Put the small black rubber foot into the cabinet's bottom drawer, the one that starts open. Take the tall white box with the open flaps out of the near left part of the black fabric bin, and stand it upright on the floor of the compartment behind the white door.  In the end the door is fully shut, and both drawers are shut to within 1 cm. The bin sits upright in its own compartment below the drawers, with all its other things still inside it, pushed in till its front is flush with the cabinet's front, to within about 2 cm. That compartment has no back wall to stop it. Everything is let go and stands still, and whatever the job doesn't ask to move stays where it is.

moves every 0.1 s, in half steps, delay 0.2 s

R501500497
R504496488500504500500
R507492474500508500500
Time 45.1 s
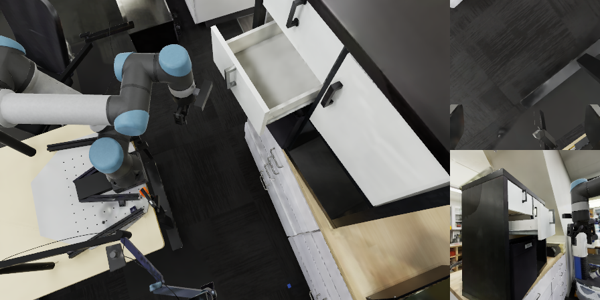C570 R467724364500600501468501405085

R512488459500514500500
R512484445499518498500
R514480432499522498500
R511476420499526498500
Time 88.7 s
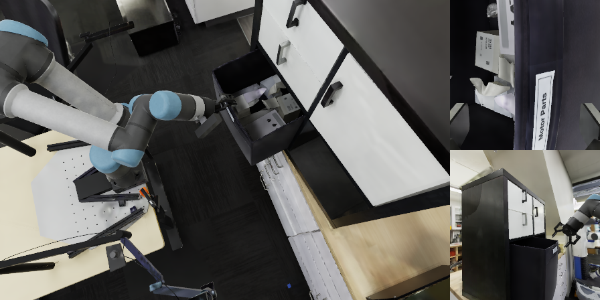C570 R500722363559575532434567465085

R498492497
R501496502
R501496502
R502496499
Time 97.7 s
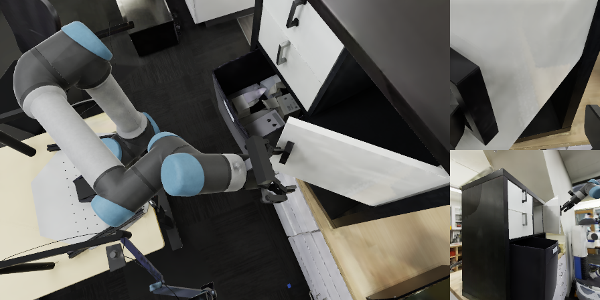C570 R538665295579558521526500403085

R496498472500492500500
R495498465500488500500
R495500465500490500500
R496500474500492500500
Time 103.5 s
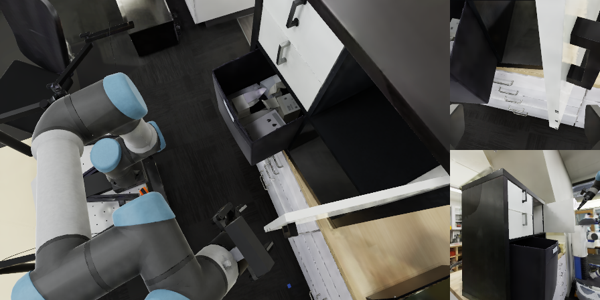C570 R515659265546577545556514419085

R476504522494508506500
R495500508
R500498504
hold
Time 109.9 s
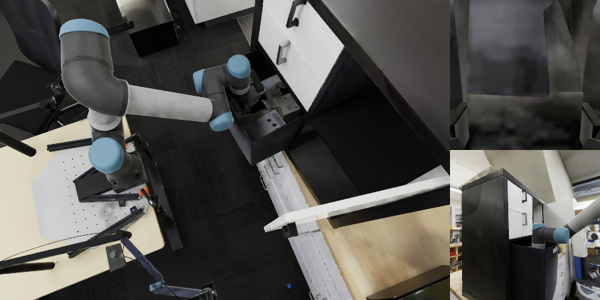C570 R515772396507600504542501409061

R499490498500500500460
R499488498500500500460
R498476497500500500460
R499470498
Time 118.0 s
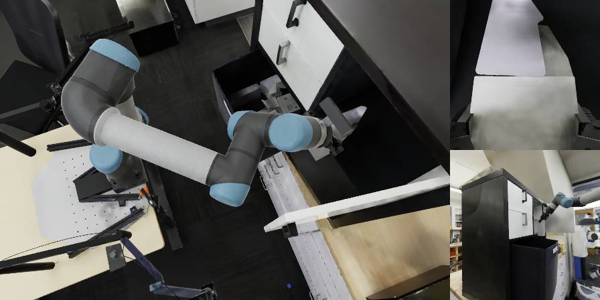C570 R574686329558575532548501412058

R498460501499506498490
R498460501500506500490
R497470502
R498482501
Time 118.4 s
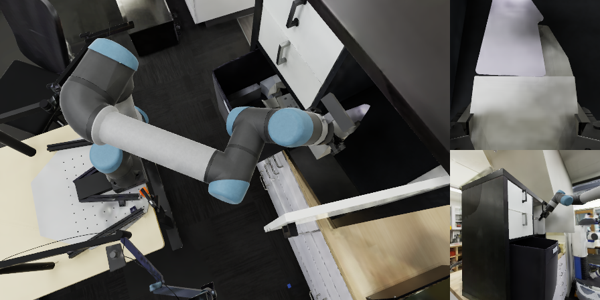C570 R574681329559575530545500411058

R497492502
R498492501
R498494501
R498494501
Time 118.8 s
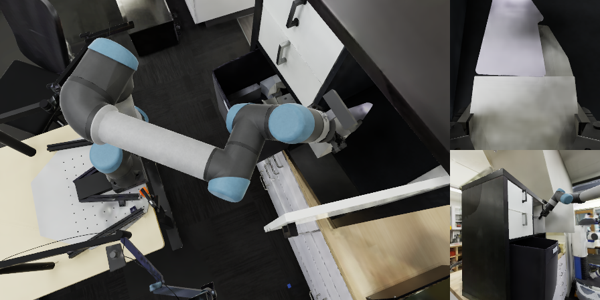C570 R574679329559575529543501410058

hold
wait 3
R526500512
R586502542
R640510574498500504490
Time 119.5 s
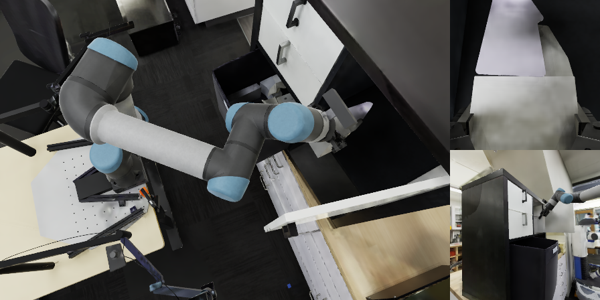C570 R574678329560575529543500410058

R629516576
R570514543
R519508511
R503504498
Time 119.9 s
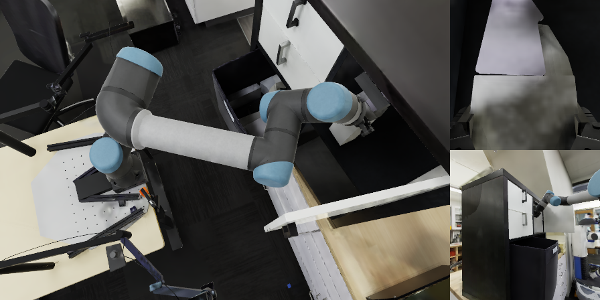C570 R594679340559576528544500410057

R503504498
R503504498
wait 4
R499506498
R499510498
R499510498
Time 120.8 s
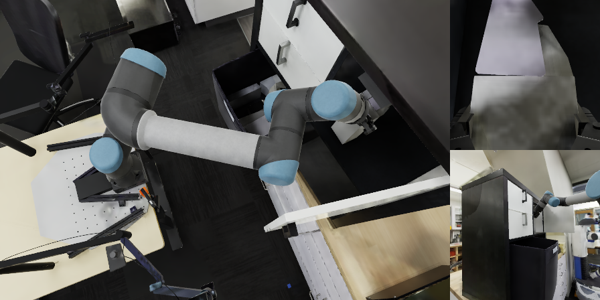C570 R595680341558576528543500410058

R500504500
hold
R498502501
R498502501500500500514
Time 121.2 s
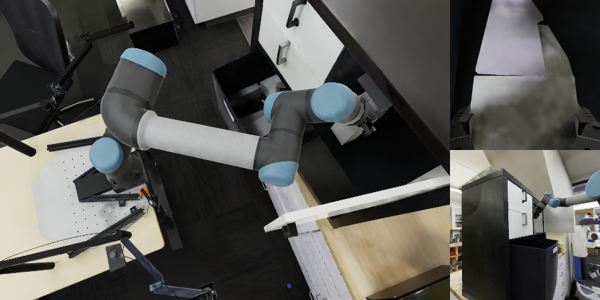C570 R595682341558576528543500410058

R498500501500500500512
R498500501500500500527
R498500501500500500522
R497498499500500500515
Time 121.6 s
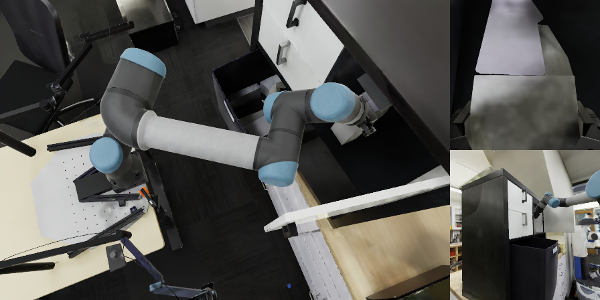C570 R595682341558576528543500410066

R496494498500500500505
R487488494
R480482491
R475478490
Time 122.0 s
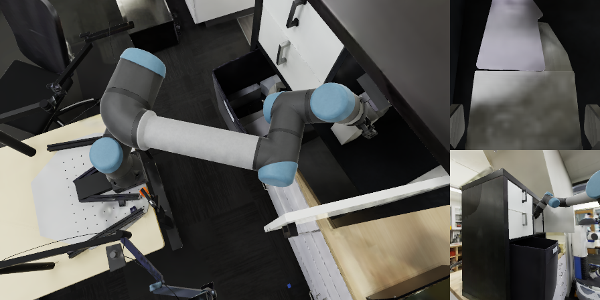C570 R595682341558576528543500410085

R484486494
R491492496
hold
hold
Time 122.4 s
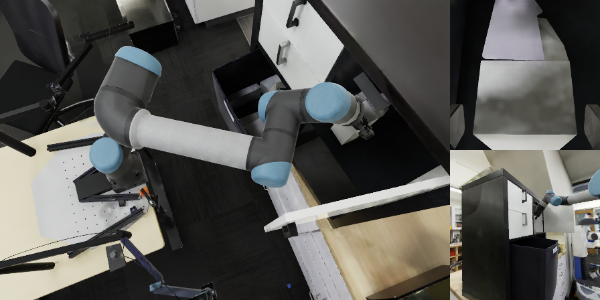C570 R592679339558576528543500410085

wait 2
R486498492500498500500
R452496476499492503500
R402494458499486503500
R358494448499480503500
R334498452502478499500
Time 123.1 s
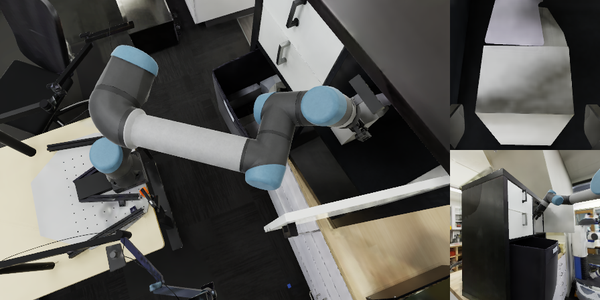C570 R586679337557577530546500411085

R327504463503478498500
R341510478504480495500
R370512490504484495500
R417510496502490496500
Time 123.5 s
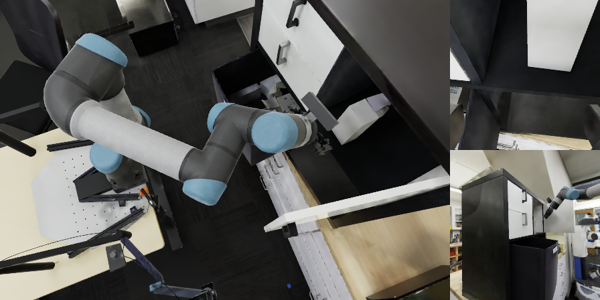C570 R557679329552576538558502418085

R464506499
R493502500
hold
hold
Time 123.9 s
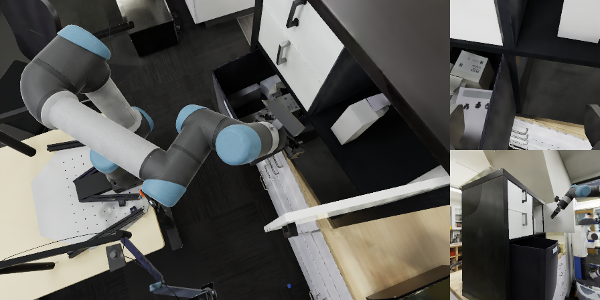C570 R543681328551575542562501422085

hold
R490502473498502501500
R458504408496506505500
R412506333494510509500
R370506291493512512500
R344500300495512510500
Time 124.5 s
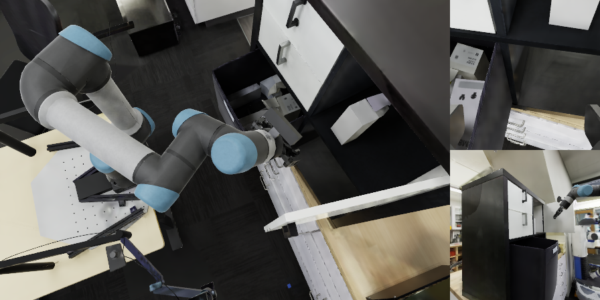C570 R538681318551576540561502420085

R350496342498510508500
R393494402500506504500
R450496458
R487496491
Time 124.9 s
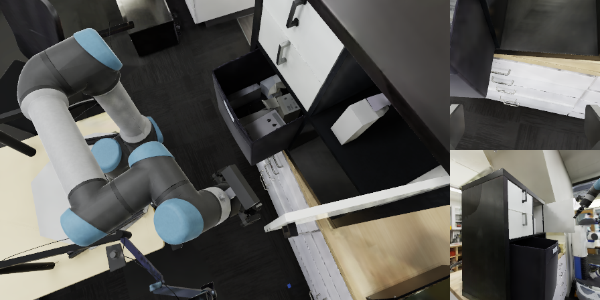C570 R513682285548580535555504416085

hold
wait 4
R504498488500496500500
R515496460502490499500
R529494420503478498500
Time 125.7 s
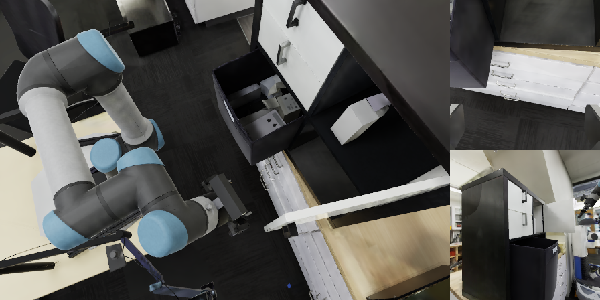C570 R509681282548580535555504416085

R541500386507470496500
R546510364509464492500
R545524358510466489500
R537532368510468486500
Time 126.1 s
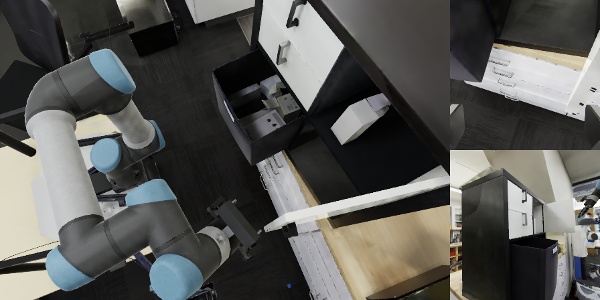C570 R515680264543578546568505427085

R527536393509476487500
R517530430506484491500
R508518469505494497500
R504508491
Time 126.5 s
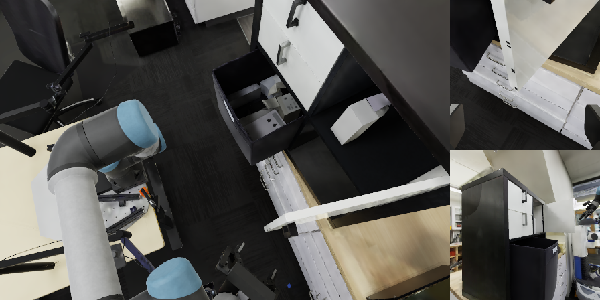C570 R520685245541573556579503439085

R501504497
R501504497
R501506497
R501506497
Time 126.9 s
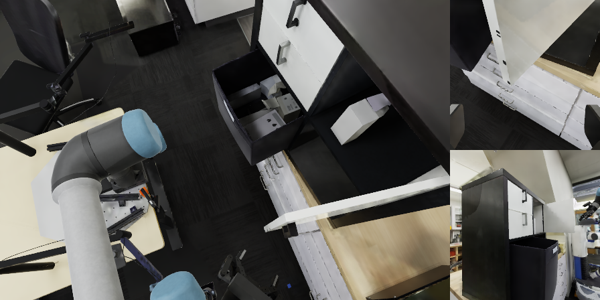C570 R521686243540571557580503440085

R501504497
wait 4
R528502503501498497500
R600506515506494491500
R685514541514490484500
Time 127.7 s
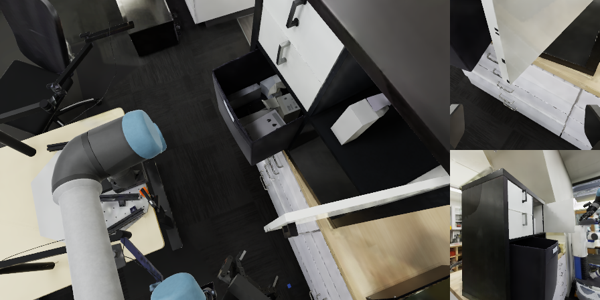C570 R521686243540571558580503440085

R735526571520486483500
R725532589519486485500
R660528576515490490500
R575514543507496496500
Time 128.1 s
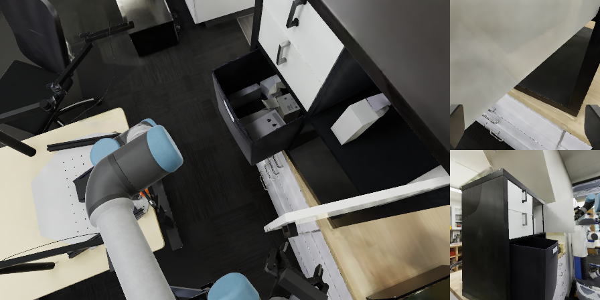C570 R553689251542562566584500446085

R519504514
hold
R501496502
R501496502
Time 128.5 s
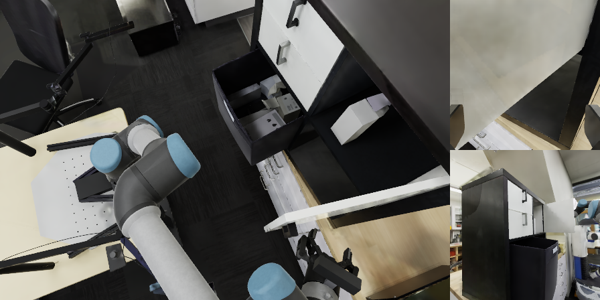C570 R568692258542558570585501448085

hold
hold
hold
hold
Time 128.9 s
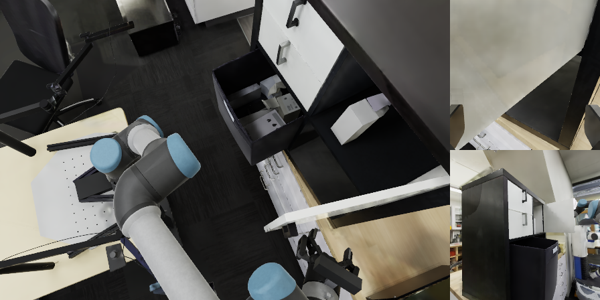C570 R568692258542558570586500448085

R501500513
R503500524
R503498524
R502496522500502500500
R501496528500504500500
R501496528
